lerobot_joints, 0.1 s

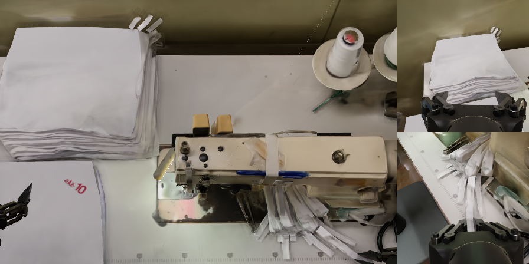R joints 37 -9 -120 96 39 11 -32, 281 -383 28, 31 53 -79, 86 -51 0, 15. L joints 105 -37 -56 -125 -52 34 2, 413 337 210, 77 -22 -60, -26 -97 1, 89. Camera 114 -30 1335, 33 0 -94, -1 -100 0
{"right_j1.pos": 36.6, "right_j2.pos": -8.9, "right_j3.pos": -120.2, "right_j4.pos": 95.5, "right_j5.pos": 39.3, "right_j6.pos": 11.1, "right_j7.pos": -31.7, "right_grip.pos": 17, "left_j1.pos": 104.6, "left_j2.pos": -37.2, "left_j3.pos": -56.4, "left_j4.pos": -124.8, "left_j5.pos": -51.7, "left_j6.pos": 34.2, "left_j7.pos": 1.9, "left_grip.pos": 100}

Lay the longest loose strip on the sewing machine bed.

{"right_j1.pos": 36.8, "right_j2.pos": -9.2, "right_j3.pos": -119.8, "right_j4.pos": 95.8, "right_j5.pos": 39.0, "right_j6.pos": 11.3, "right_j7.pos": -31.7, "right_grip.pos": 0, "left_j1.pos": 104.6, "left_j2.pos": -37.2, "left_j3.pos": -56.4, "left_j4.pos": -124.8, "left_j5.pos": -51.7, "left_j6.pos": 34.2, "left_j7.pos": 1.9, "left_grip.pos": 100}
